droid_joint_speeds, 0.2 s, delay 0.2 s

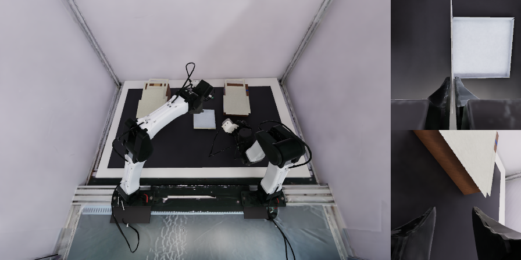R joints 19 106 20 72 15 -50, 386 -242 53, 97 7 -25, 24 -56 79, 44. L joints -43 124 116 -54 -28 -35, 415 15 159, 63 6 -77, 3 -100 -6, 1. Camera -101 -15 855, 49 3 -87, 1 -100 -3

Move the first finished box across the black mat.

[0.00, -0.01, 0.00, -0.01, -0.01, -0.02, 0.53, -0.04, 0.27, 0.42, -0.16, -0.03, -0.06, 1.00]
